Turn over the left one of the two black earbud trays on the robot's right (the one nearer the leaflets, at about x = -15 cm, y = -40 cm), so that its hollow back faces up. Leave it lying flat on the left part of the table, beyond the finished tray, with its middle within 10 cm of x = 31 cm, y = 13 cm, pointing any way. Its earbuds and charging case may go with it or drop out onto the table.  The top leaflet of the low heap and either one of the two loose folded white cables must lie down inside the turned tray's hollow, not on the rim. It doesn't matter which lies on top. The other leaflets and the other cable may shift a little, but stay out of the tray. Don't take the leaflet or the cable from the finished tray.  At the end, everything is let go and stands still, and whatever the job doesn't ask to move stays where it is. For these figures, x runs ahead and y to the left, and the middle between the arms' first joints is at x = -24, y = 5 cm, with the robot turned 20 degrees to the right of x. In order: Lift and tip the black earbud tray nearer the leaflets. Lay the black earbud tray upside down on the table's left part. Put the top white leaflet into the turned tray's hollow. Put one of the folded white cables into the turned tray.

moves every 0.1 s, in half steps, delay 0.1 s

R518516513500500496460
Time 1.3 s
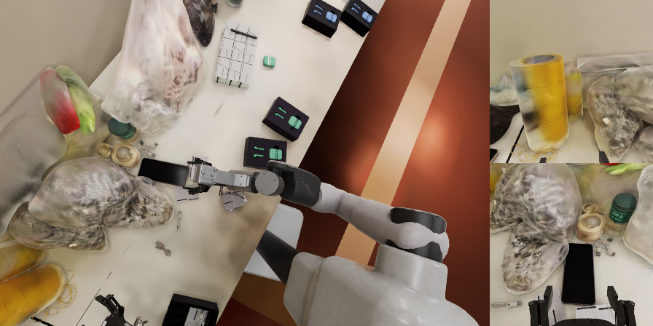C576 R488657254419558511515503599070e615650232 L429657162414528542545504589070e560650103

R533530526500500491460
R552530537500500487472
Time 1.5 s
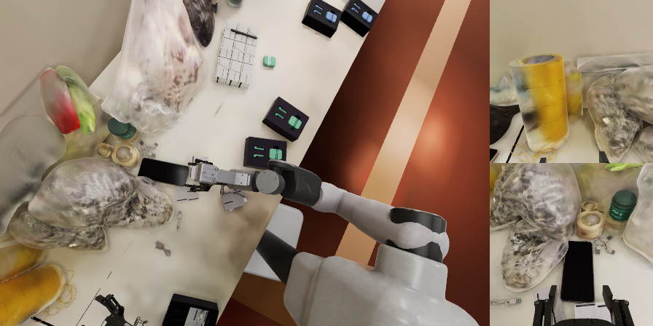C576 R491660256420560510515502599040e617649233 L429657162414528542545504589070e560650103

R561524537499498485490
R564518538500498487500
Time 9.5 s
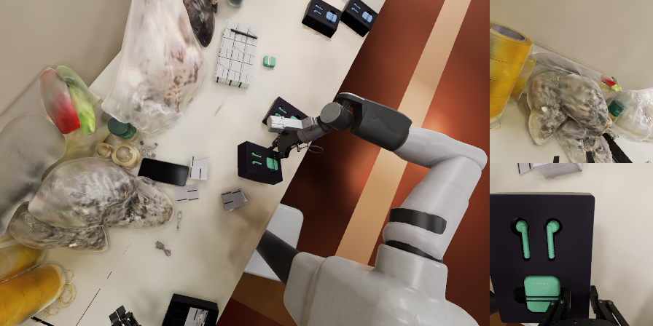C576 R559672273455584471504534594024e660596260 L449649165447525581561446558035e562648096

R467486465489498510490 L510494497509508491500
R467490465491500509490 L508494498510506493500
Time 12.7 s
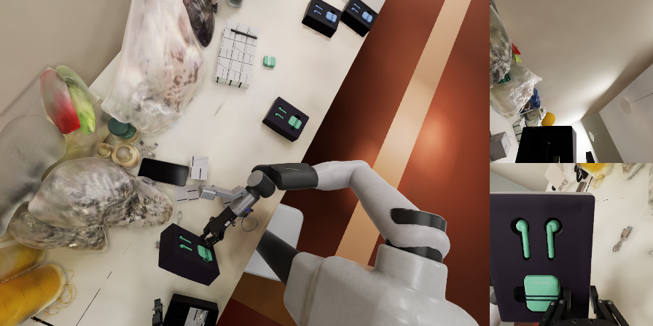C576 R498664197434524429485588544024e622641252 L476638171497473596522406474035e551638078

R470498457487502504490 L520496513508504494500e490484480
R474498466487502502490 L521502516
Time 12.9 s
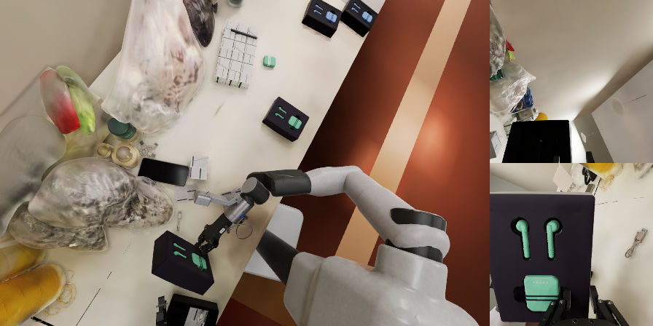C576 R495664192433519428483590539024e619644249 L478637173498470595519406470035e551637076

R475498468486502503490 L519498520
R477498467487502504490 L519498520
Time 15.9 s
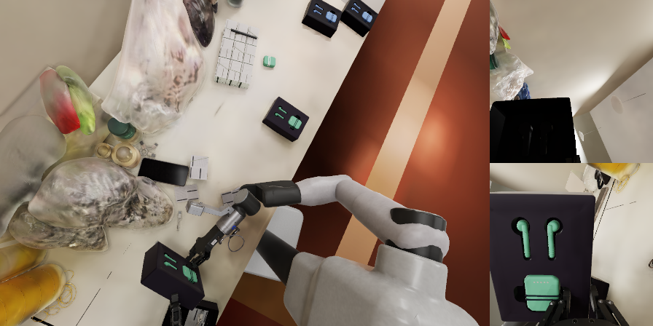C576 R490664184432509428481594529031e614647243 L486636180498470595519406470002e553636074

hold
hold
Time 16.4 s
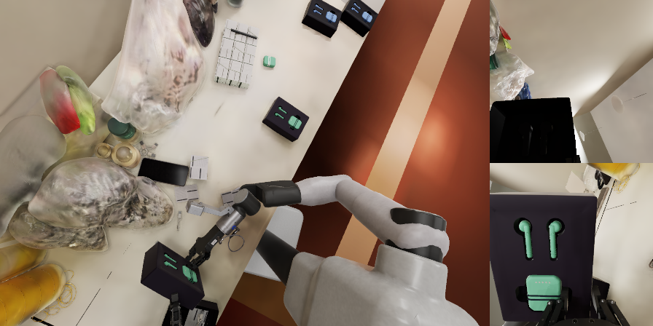C576 R491663186431508428481594529030e616647244 L486636180498470595519406470002e553636074

R548506552516496496500
R550514555530494492500
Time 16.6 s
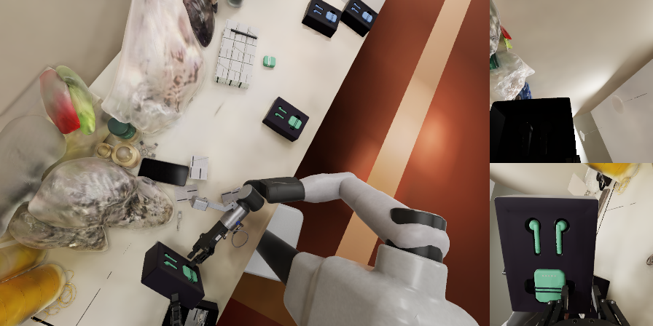C576 R495663190432511427481593532030e619644247 L486637180498470595519406471002e553636074

R547512553536494491500 L487494491493500508498
R543516550538492490500 L474490484485500514498
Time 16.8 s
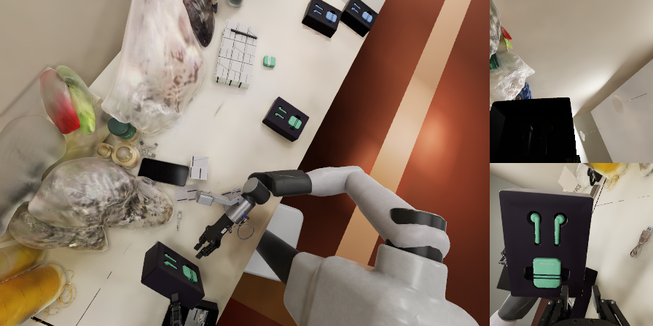C576 R500664196434522428483589543030e623641252 L485637180499472596520406473002e552635073

R541514546536492491500 L465490479479498520498
R536514545536494491500 L466494481473498522498
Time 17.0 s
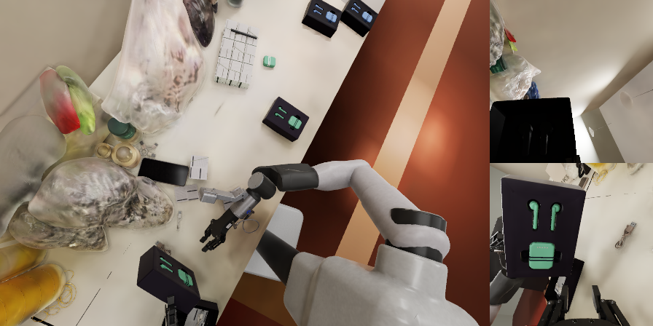C576 R504665201437533430484583554030e625638257 L481637178500480598527406480002e549633071

R536516540536492491500 L467498483470496524498
R534516541537492493500 L469498487471496526498
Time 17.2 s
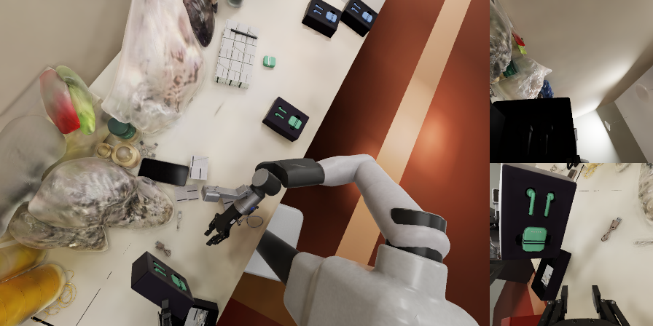C576 R507666204440544433485576563030e626634260 L478638176500491600534406492002e547630069

R532518542538492492500 L474502488471498526498
R533516539538492490500 L475504490471498526498
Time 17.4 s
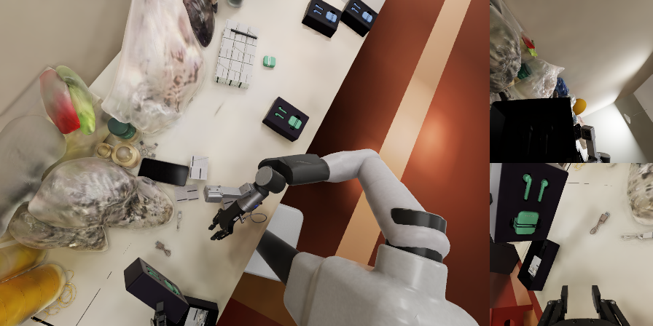C576 R510668208443554438485567572030e627632264 L475639174499502600543410503002e545628067

R530514538536492491500 L477506494472498525498
R529514539537492493500 L478510496472498525498
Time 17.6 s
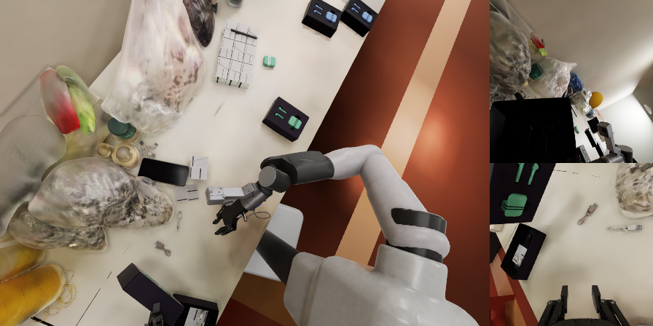C576 R514669212447563444485558580030e627629266 L473640174497513599550415513002e544625066

R528518542537492493500e494456546 L480514496471498526498
R528518542537492493500e489450550 L483516497471498526498
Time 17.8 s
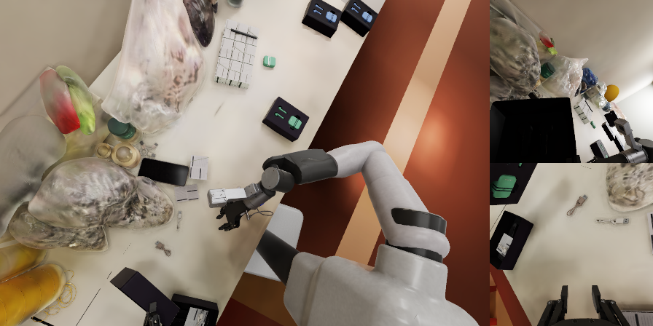C576 R516670216450571451484548586030e627626270 L470643173494524597558422523002e542624065

R532522542538492490500 L484518499472498525498
R532522538536492491500 L484520499472498525498
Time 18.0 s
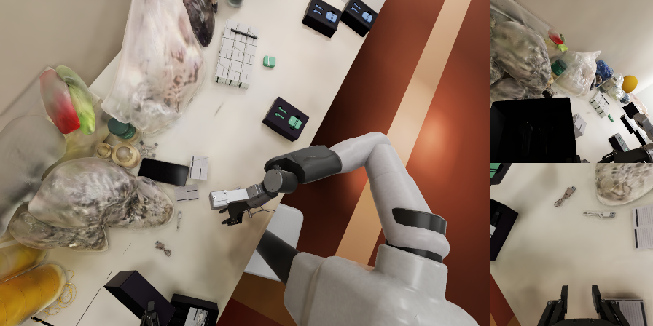C576 R519673220454579460483537592030e626622273 L468645172491534594564430532002e541622064

R530524538536492491500e486460534 L484524499471498526498
R532526542536492491500e481454538 L485526501471498526498
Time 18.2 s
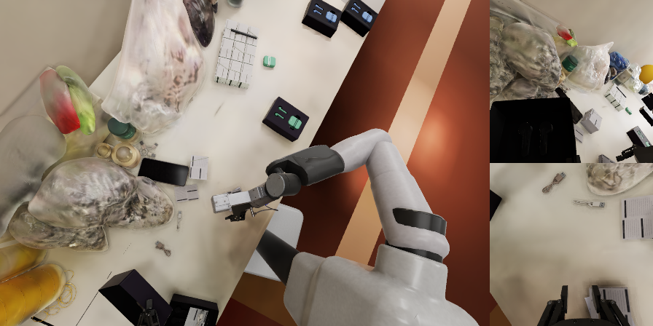C576 R522675224457585469482526595030e625619276 L466648172486543589570440540002e540621064

R531532545537492493500 L485530501471498523498
R531538540534492492500 L485534501471500523498
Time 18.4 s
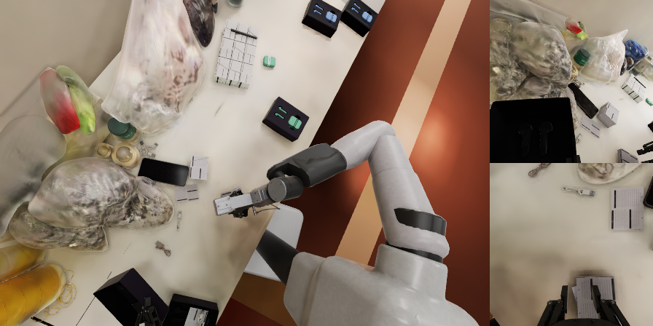C576 R525678229459589479480514597030e623616279 L464652171481551584574452547002e539621064

R526540529528494493500e485484514 L484540499471500523498
R517538521520496495500e481484516 L485542501471498523498
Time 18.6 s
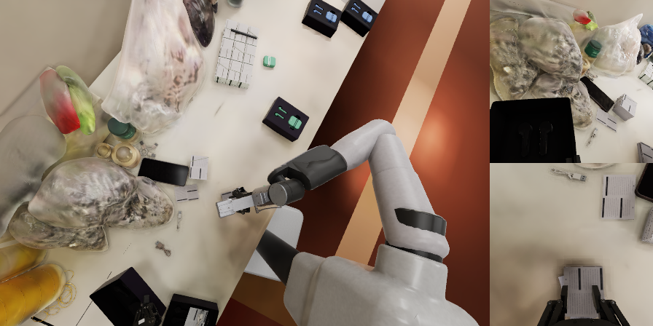C576 R528682231462592487478505597030e622615280 L462657170475559577577464552002e538621065

R512524514512496496500 L483548502471498523498
R503510510 L483552502471500523498
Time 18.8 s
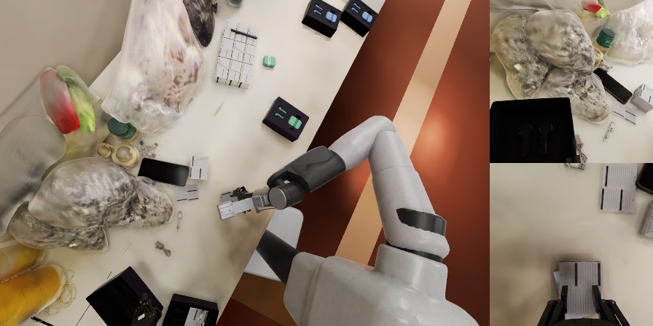C576 R529684232463593490476501597030e621614281 L460662169469565569579477557002e537621066

R501504506 L482558500475500521498
R501502506e487478515 L482564500477498521498
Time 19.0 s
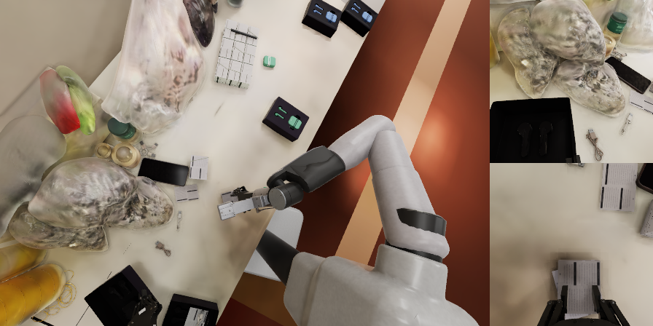C576 R529684232463593490476501597030e620613281 L457668169463568563581490559002e536623067

R501504506e485474519 L489548501482498513498
R499502512 L495544503494500505498
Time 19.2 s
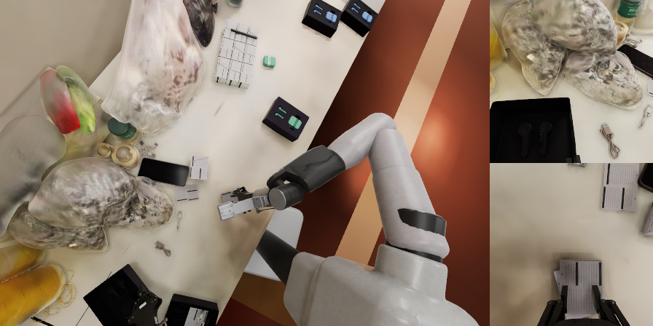C576 R529684232463593490476500597030e620612282 L456674168458571557580499560002e536624069

R500502504 L487544497
L490550494
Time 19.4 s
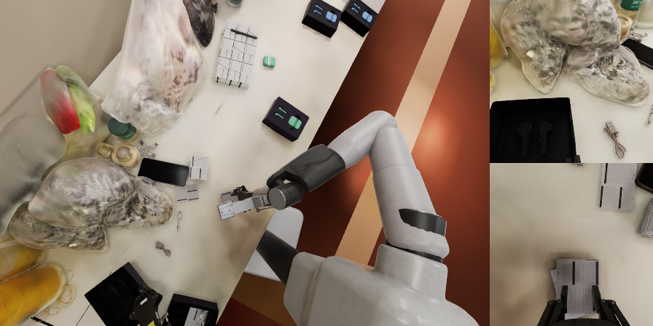C576 R529684233463593491476500597030e619611283 L455678168457570557580501560002e536625070

L491540496
Re488480513 L495528498
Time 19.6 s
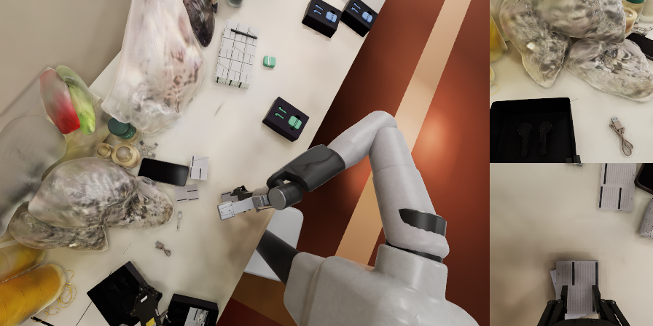C576 R529684233463593491476500597030e619610283 L454683167457571557580500560002e536625070

Re487478513 L496520500
R500500504 L497518504
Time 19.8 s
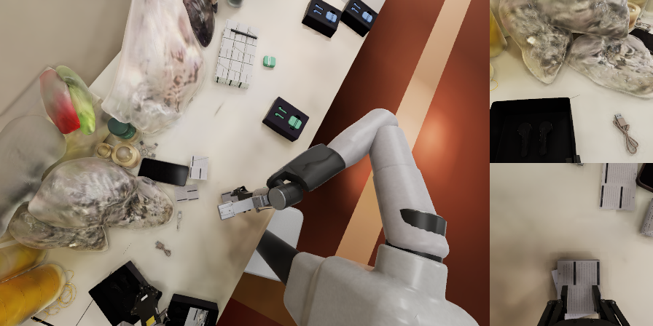C576 R529685233464593491476500597030e618609284 L453685166457571556580500560002e536626071

L500516504
L500514504
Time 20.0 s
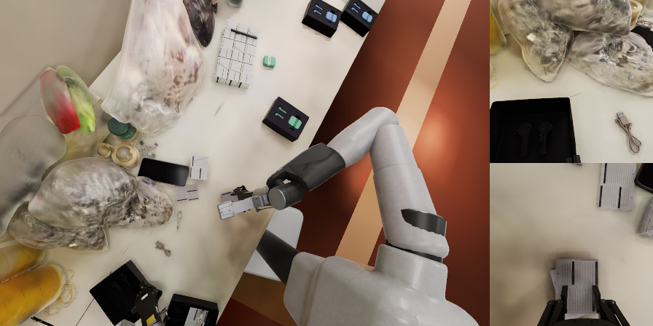C576 R529684233464593491476500597030e618609284 L453687166457571556580500560002e536626071

L500512504
L502514504
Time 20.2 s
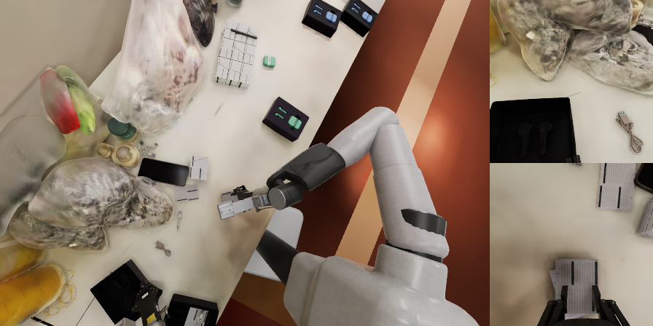C576 R529685233463593491476500597030e618608284 L453689166457571556580500560002e536627071

L500512504
Re492488506 L502510504
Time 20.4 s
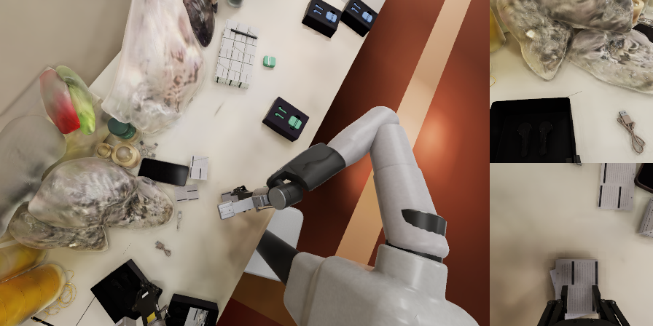C576 R529685233464593491476500597030e617608285 L452689167457570557580501560002e536627072

Re492490506 L504508500
R497498504 L506508499
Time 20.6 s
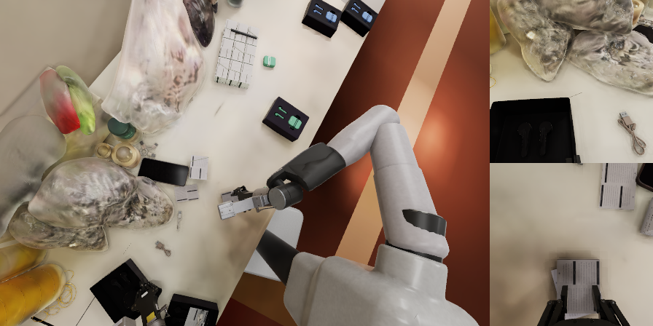C576 R529685233464593491476500597030e617607285 L452689167457570557580501560002e536627072

L506508499
L504508500
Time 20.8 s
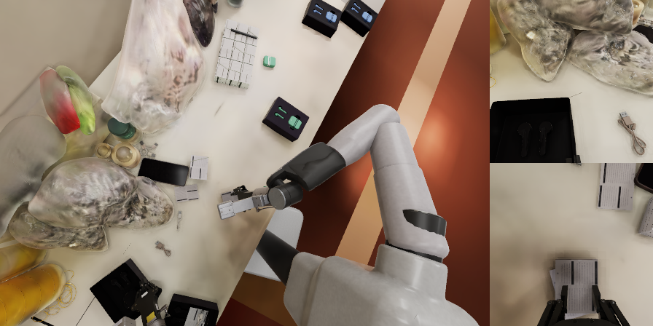C576 R529684233464593491476500597030e617607285 L452689167457570557580501560002e536627072

L504508500
L504508500
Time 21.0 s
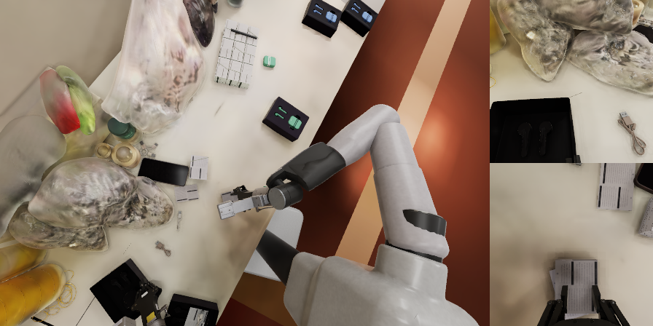C576 R529684233464593491476500597030e617607285 L452689167457570557580501560002e536627072

L506508499
L504508500
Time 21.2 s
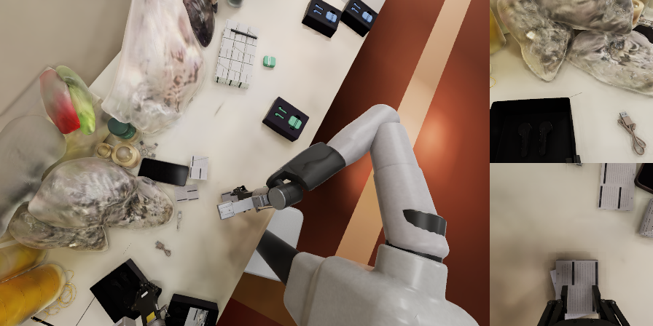C576 R529684233464593491476500597030e617607285 L452689167457570557580501560002e536627072

L504508500
L504508500
L506508499
L506508499
R500500500500500500540 L504508500499500498534
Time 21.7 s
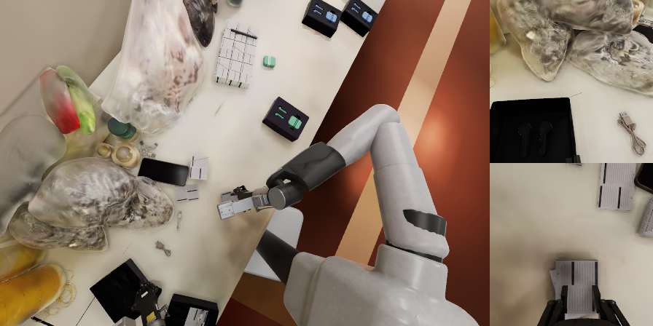C576 R529684233464593491476500597030e617607285 L452689167457570557580501560002e536627072

R500500500500500500540 L504508500499500498534
R500500500500500500528 L504502503499500498525
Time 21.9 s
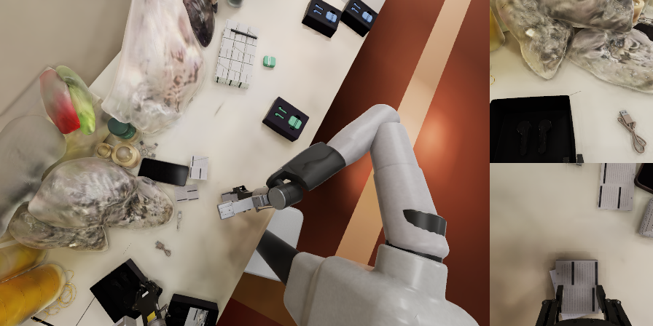C576 R529684233464593491476500597061e617607285 L453691166458571557580500560029e536627072

R500500500500500500510 L499496503500500500507
L497494504
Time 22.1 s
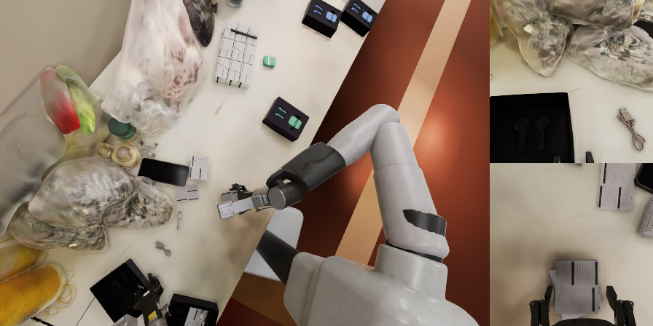C576 R529684233464593491476500597070e617607285 L453691166458571556580500560035e536627072

L496496502
L498496501
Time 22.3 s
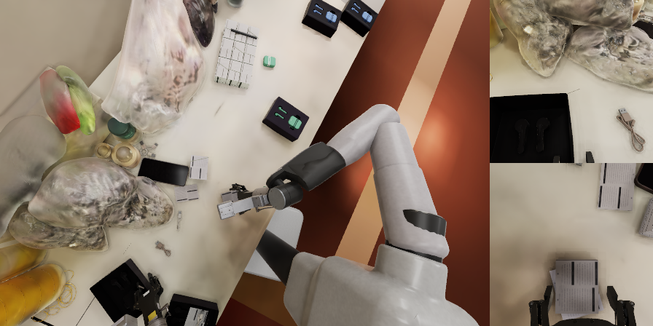C576 R529684233464593491476500597070e617607285 L453690167458571557580500560035e536627072

hold
R498514496 L500470500
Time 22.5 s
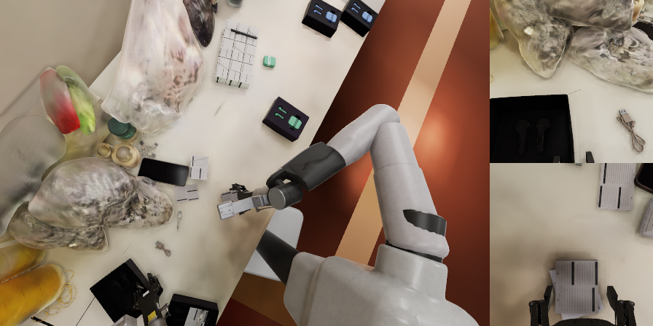C576 R529684233464593491476500597070e617607285 L453690167458571557580500560035e536627072

R495528494 L500440500
R497522490 L497448499
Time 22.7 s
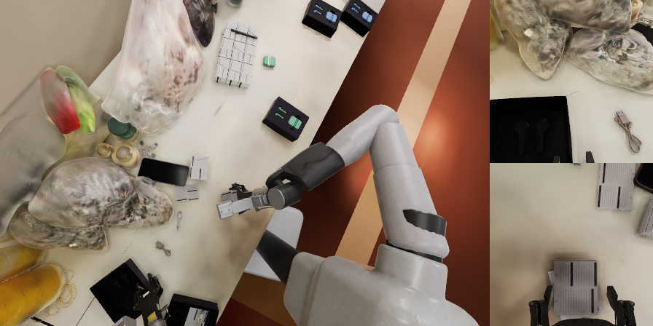C576 R529687233463593492476499597070e616608285 L453685167458571557580499560035e536626071

R499514494 L518466513498494501500
R499512498 L544472525496488496500
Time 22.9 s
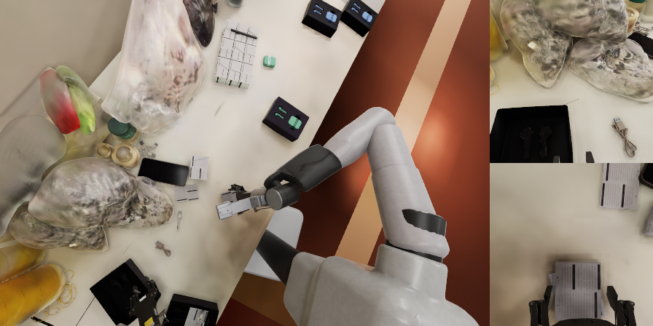C576 R528688233463593491476500597070e616610284 L453681167456572554578501562035e536627071

R501514497 L556464541498490496500
R503510496 L557480543498488496500
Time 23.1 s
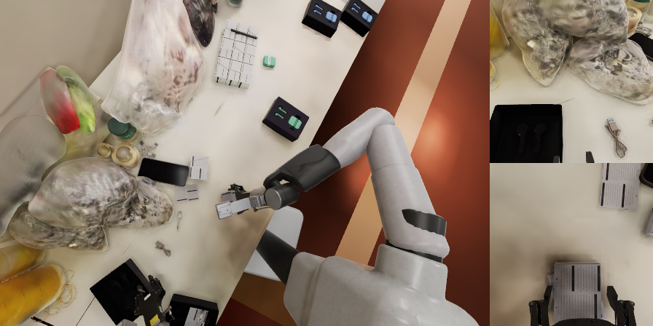C576 R528690233463593492476500597070e616610284 L459678170455573551576501566035e538630073

R503508496e493494504 L563500545497486495500
R501508497e491494504 L569510548499486494500
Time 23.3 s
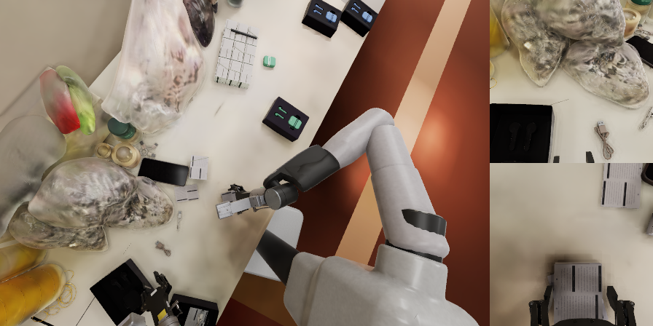C576 R529690232463593491477500597070e616610284 L464677174453574547572502570035e542635078

R498504501 L547506535500492496500
L536518527500494496500e511514517
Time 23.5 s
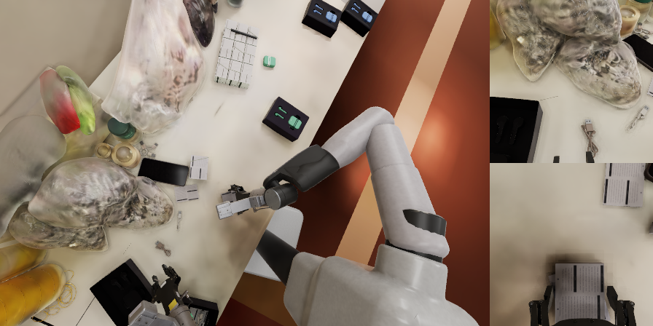C576 R529691232464593491476500597070e615609285 L470678178452575545569500572035e544638081

L530528521498492496500e506510513
L534530523
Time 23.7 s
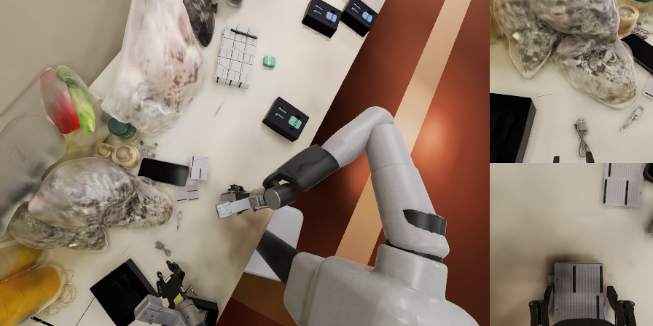C576 R529691232464593491476500597070e615609285 L472680180451576543567501575035e545640083

L528526520499496498500
R499502498 L521522512
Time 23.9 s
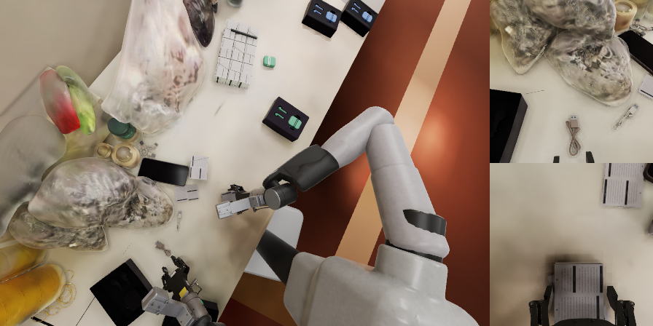C576 R529691232464593491476500597070e615610285 L474683182450576542565501576035e547641085

R501500493 L514514506
R504498487 L504506500
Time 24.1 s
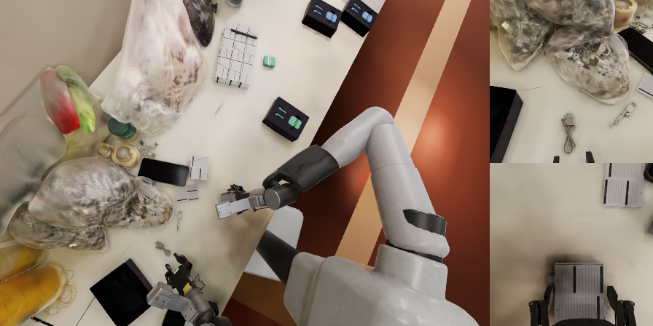C576 R528691232463593492477500597070e615610284 L476684183451576542565500576035e548642086

R505500488 Le486492494
R504500487 Le482490491
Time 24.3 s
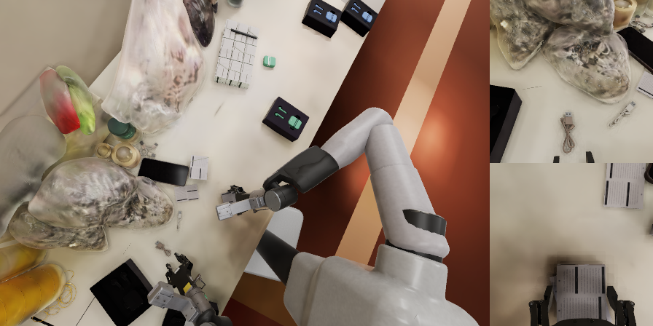C576 R529691231463593491476500597070e615610284 L477684183451576542565499576035e547641085

R504500487 L498502496
R504500487e493498504
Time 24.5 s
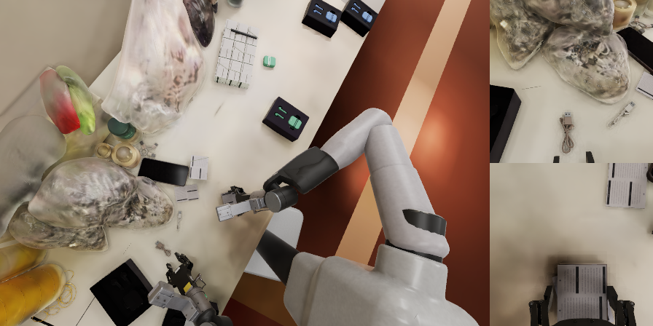C576 R529691230463593492477499597070e614611284 L476684183451576542565500576035e546641085

R506498486e493496504
R504494489
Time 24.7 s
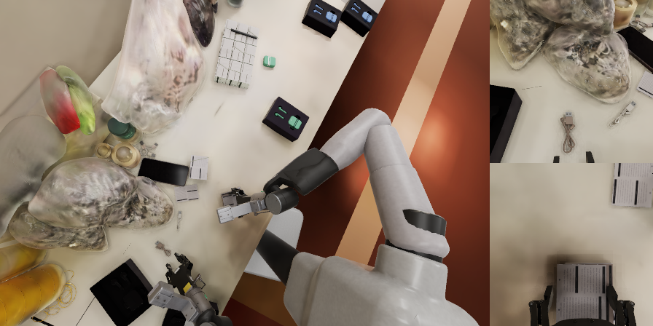C576 R530691229464593491476500597070e614611284 L476684183451576542565500576035e546641085

R502496490 Le483490493
R501498493 Le483490493
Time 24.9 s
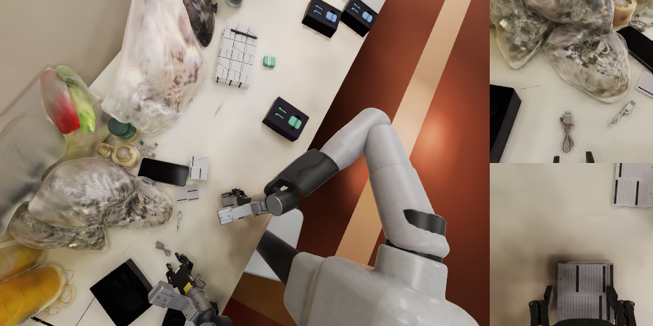C576 R530690228463593491476500597070e614611284 L477684183451576542565500576035e545640084

hold
hold
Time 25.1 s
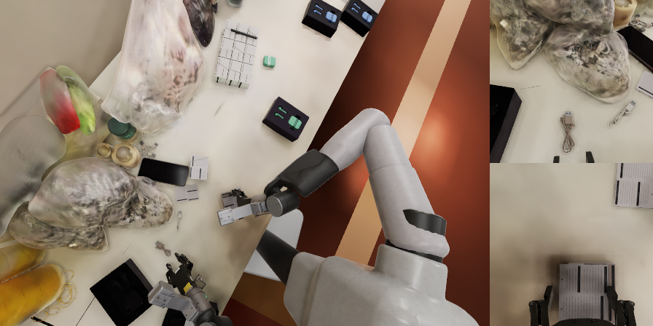C576 R530690228463593491476500597070e614611284 L476684183451576542565500576035e544640084

hold
R500498504 L481512512499494498500
R498498510503500501500 L466524522499492498500
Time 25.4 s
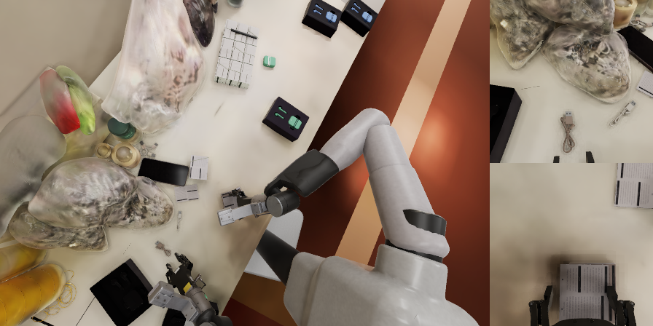C576 R530690227464593491476500597070e614611284 L475685183450577541564501577035e544640086

R497496513 L471518526502494499500
R496498506 L477516521
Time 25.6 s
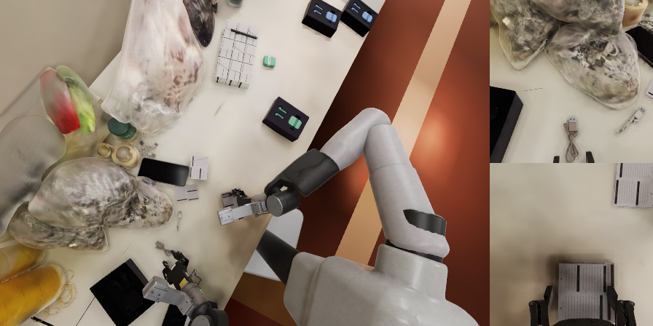C576 R530690228463593492476499597070e614611284 L471688185450577539562500578035e542641089

R497500504 L479516517500496500500
L480516514
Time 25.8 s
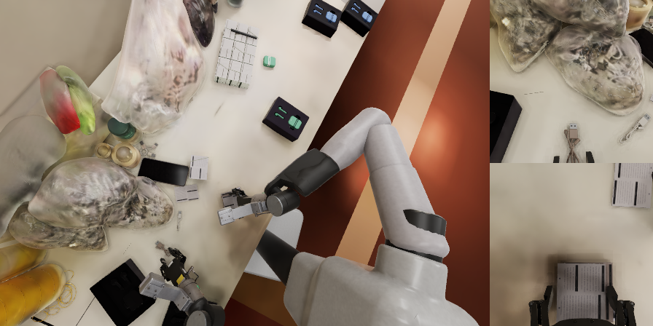C576 R530690229463593492476499597070e614611284 L469689187449577539561500579035e541642091

R499502503 L485512514502496499500
L487510511
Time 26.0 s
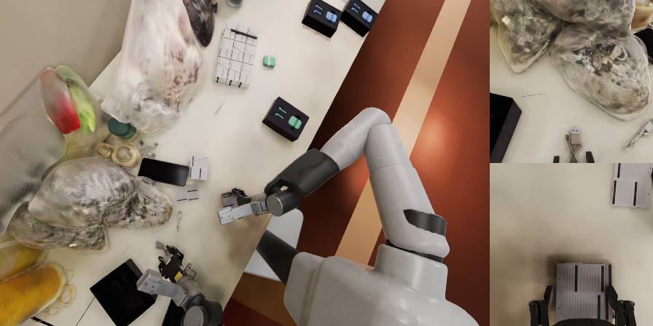C576 R529690229463593492476499597070e614611284 L468691188449577538560500580035e541642093

L495506507
R498504501 L496506506
